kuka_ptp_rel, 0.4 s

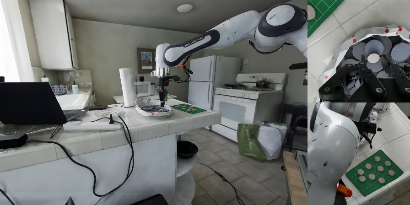R joints -16 37 30 -80 -19 112 -17, 714 74 55, 1 2 -100, -53 85 1, 38. Camera 230 694 237, 65 -73 -21, -75 -67 -2

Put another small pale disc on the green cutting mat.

PTP_REL {A1 0.10, A2 0.55, A3 -0.03, A4 -0.55, A5 -0.38, A6 1.01, A7 0.36}
GRIP(38.2)
